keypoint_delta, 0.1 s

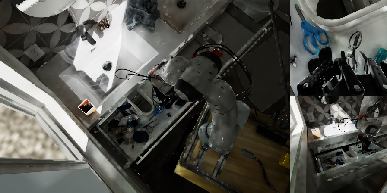R 104 1442 460, -28 95 -11, -34 1 94, 28. Camera 1240, 0 95 30, 100 0 0

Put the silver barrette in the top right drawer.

R523455508502504532522504479
